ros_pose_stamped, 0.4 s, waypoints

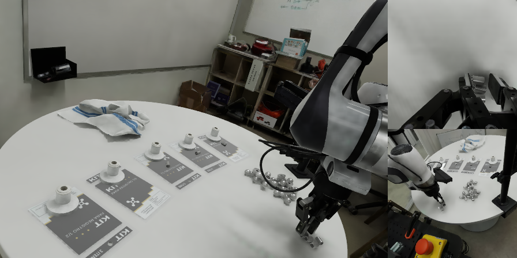R 336 -116 22, 0 0 -100, -53 -85 0, 29. Camera 380 460 403, 43 -81 -41, -80 -55 25
pose: {position: {x: 0.3364, y: -0.1155, z: 0.0222}, orientation: {x: -0.961, y: 0.278, z: 0.002, w: 0.001}}
gripper: {position: 0.0294}

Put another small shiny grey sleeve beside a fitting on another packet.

pose: {position: {x: 0.3384, y: -0.1164, z: 0.0175}, orientation: {x: -0.962, y: 0.273, z: -0.001, w: -0.002}}
gripper: {position: 0.0297}
